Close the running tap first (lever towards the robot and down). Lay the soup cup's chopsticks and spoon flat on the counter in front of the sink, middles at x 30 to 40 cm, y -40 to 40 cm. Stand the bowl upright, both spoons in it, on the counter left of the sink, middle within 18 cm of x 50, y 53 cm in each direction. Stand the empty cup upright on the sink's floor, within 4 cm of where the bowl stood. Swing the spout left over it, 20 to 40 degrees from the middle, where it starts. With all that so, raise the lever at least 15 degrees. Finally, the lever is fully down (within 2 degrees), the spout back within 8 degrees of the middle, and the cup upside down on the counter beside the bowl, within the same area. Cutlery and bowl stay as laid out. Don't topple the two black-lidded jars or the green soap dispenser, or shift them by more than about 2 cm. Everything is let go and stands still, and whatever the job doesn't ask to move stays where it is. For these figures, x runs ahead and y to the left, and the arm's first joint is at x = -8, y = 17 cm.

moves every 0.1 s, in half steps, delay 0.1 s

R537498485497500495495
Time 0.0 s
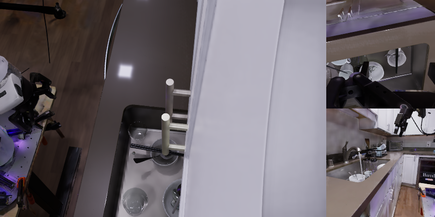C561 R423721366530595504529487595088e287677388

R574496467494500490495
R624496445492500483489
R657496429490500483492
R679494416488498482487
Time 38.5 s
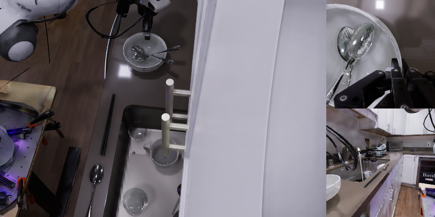C561 R486770481496599485508515599006e395686416

R527514540495500495494
R531514510495500495494
R532510498495502495494
R527502499497500495494
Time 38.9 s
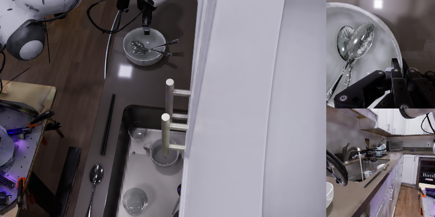C561 R486774486497599484507516598006e396692421

R525502498
R523502500
R523502500
R523502500
R523502500
R523500500
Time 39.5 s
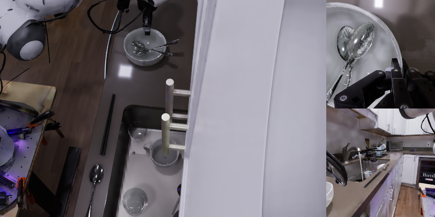C561 R487774486497599484507517598006e397692421

R518500503
R512500503
R504500501
hold
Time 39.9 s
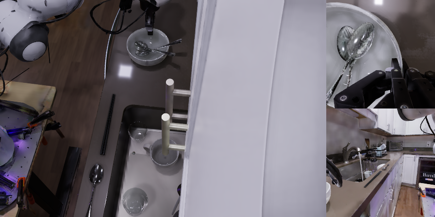C561 R490774486499599484508516598006e398694421

hold
hold
R496500499
R496500499
hold
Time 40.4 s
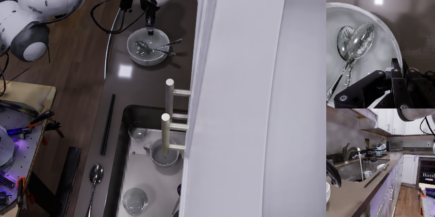C561 R490774486499599483508517598006e398694422

hold
hold
hold
R496500499500500502534
R496500499500500502534
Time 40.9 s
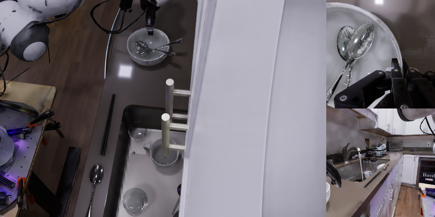C561 R490774486499599483508517598008e398694422

R496500499500500500531
R500502502500500500522
R500460506500500500514
R501420511500500500505
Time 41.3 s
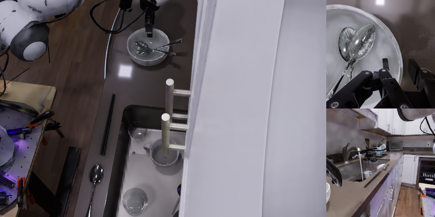C561 R489773486498598482508518598040e397694422

R507404463504494499500
R512408412508488500500
R511442352510484502500
R505472311512482503500
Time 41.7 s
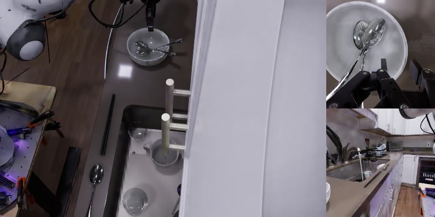C561 R492759478500599483504517598040e396688417

R496496297514480503500
R484510298516480502500
R474512303518480503500
R471512309518478501500
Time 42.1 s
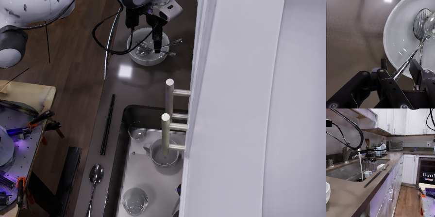C561 R497758446499599486494514599040e391676402

R471510313518478501500
R475508314519478499500
R480524321519480499500
R486538327519480497500
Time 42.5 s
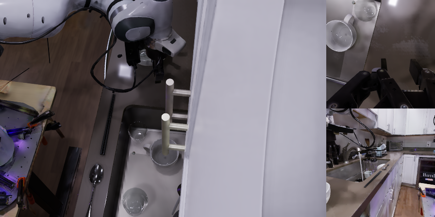C561 R497759415498600492483508598040e385668391

R493580350517482496500
R500616372516484496500
R505656415512488495500
R511682449510492494500
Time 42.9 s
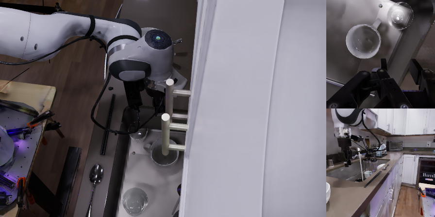C561 R497771391498600497475502597040e385668384

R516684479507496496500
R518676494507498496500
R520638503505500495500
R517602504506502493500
